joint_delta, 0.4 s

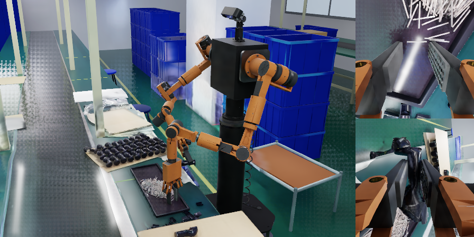R joints 147 -91 -163 -65 99 43 -129, 350 214 121, -8 88 -48, 22 48 85, 16. L joints -113 -78 125 -93 -23 105 30, 487 349 16, -1 0 -100, -92 -40 0, 33. Camera 940 1679 915, -32 -88 -34, -94 34 0

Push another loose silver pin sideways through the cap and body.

R499502499501501500495484 L497497500506498497503501
